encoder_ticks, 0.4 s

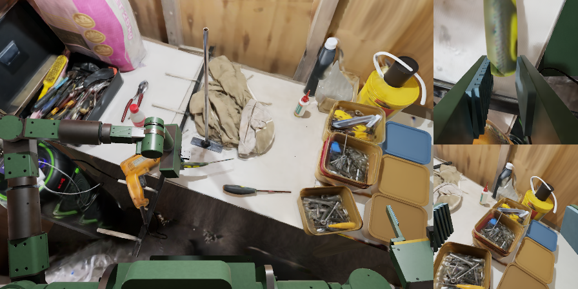R joints 152 22 -53 -131 125 97 32, 181 -478 417, 94 -3 -35, 9 -94 32, 86. L joints -17 81 9 -100 -106 72 2, 416 60 84, 0 -15 -99, -100 2 0, 18. Camera 36 -49 1034, 43 -2 -90, 0 -100 2
3780,2297,1448,559,3466,3152,2410,86,1853,2968,2154,907,841,2869,2075,18

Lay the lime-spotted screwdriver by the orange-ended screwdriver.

3780,2297,1448,559,3466,3152,2410,86,1936,3083,2170,943,924,2838,2054,0
